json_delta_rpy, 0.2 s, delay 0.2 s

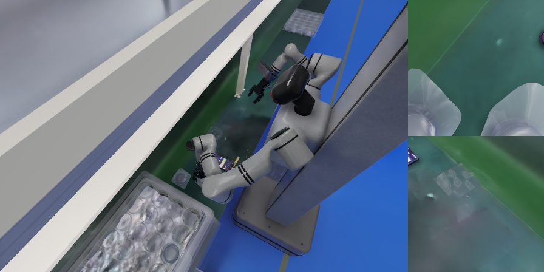R 255 -302 129, 32 38 -87, 77 -64 0, 64. L 277 266 23, -1 0 -100, -77 -64 0, 62. Camera 49 651 1006, 29 -51 -81, -87 -50 0

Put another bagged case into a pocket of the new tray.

{"right": {"grip": 1.00}, "left": {"position": {"x": 0.3, "y": 0.3, "z": -0.1}, "rotation": {"roll": 0.0, "pitch": 0.0, "yaw": -0.1}, "grip": 0.24}}
